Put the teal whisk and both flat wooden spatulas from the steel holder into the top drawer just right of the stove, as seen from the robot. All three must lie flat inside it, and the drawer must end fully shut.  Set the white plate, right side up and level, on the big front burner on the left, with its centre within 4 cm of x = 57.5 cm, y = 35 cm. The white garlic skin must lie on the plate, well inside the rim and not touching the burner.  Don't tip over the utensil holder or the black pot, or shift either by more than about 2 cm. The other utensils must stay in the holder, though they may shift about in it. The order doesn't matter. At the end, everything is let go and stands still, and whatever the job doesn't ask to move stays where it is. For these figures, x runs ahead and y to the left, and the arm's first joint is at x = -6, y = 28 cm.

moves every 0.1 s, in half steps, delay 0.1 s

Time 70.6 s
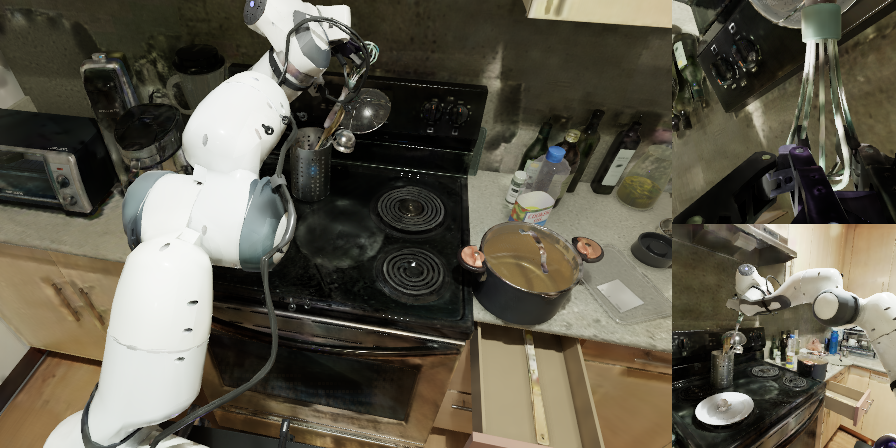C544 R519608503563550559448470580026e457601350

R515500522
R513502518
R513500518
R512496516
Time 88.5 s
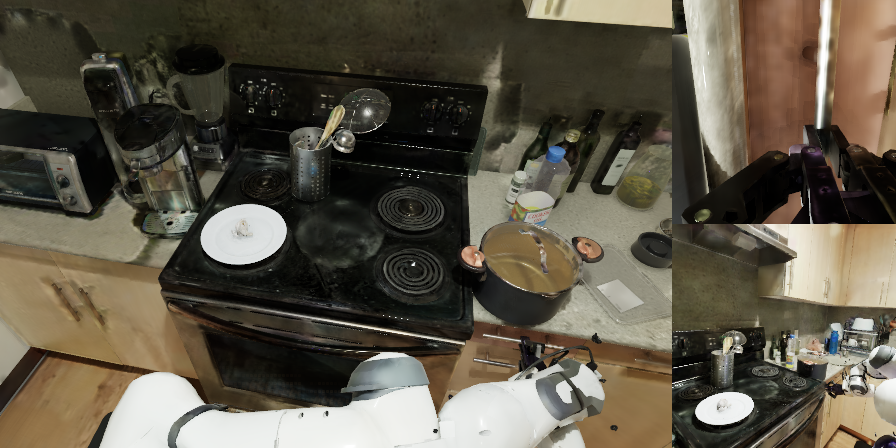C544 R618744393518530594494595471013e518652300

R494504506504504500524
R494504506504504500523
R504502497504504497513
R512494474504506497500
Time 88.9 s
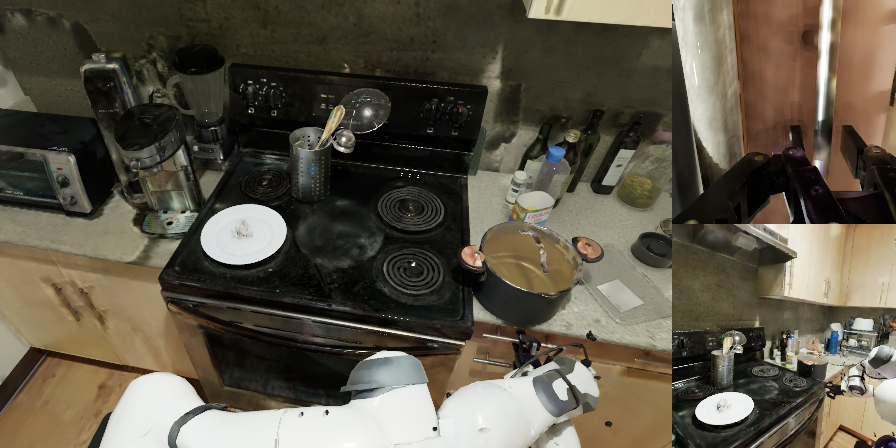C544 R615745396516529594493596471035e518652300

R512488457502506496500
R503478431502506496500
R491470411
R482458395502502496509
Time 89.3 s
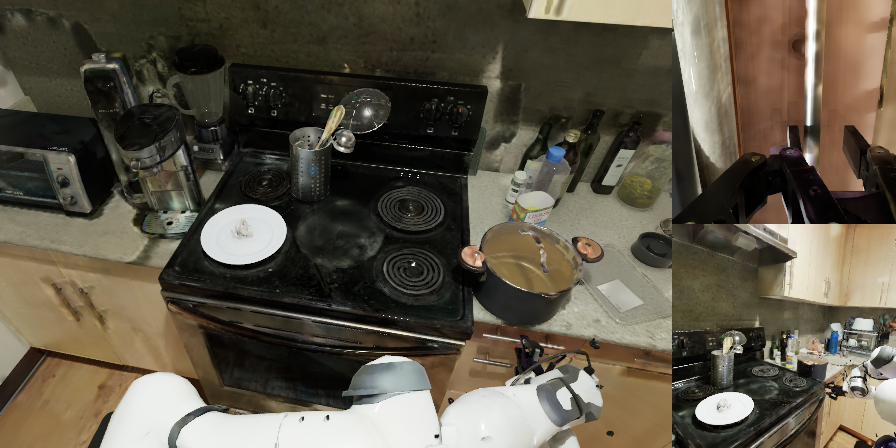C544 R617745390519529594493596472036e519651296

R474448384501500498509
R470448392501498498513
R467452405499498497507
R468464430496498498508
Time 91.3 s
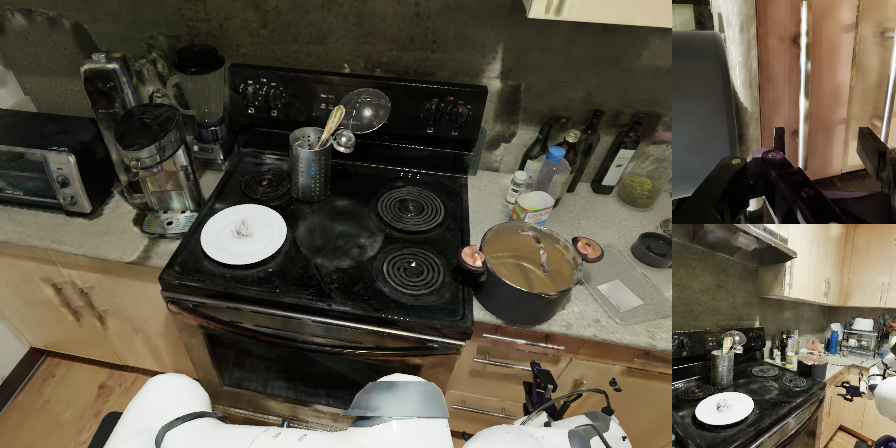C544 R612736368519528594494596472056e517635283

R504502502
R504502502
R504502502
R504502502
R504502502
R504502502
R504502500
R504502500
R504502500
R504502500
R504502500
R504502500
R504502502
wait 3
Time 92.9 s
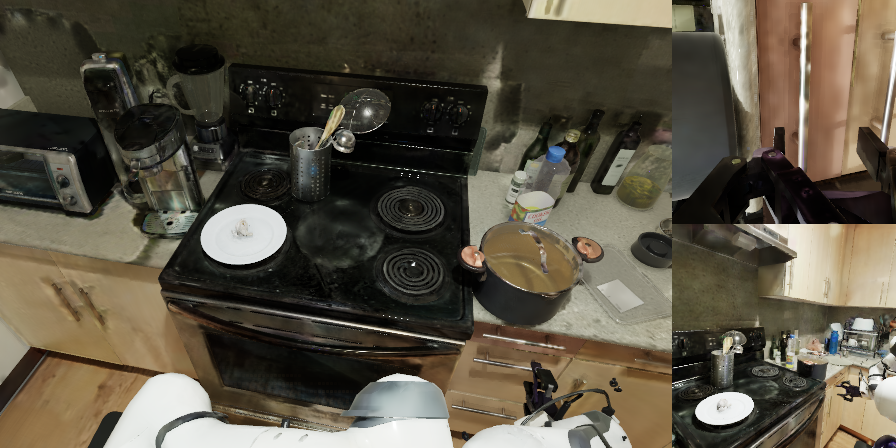C544 R612737368520528594494596472056e517636283

hold
hold
hold
hold
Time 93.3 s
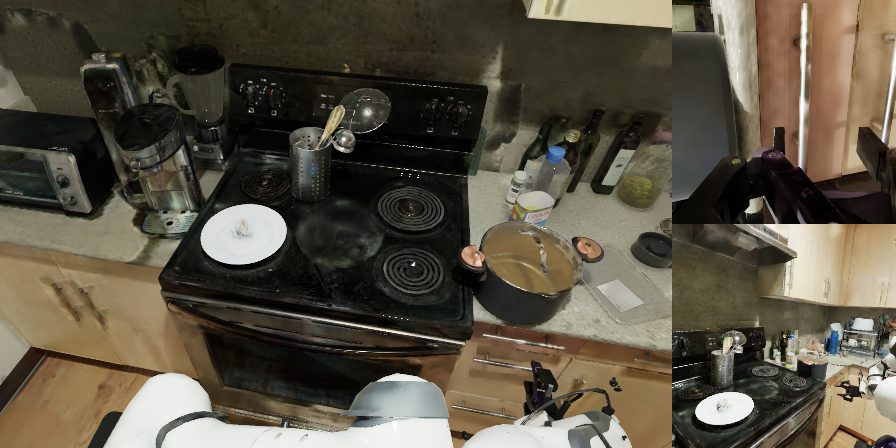C544 R612737368520528594494596472056e517636283

done
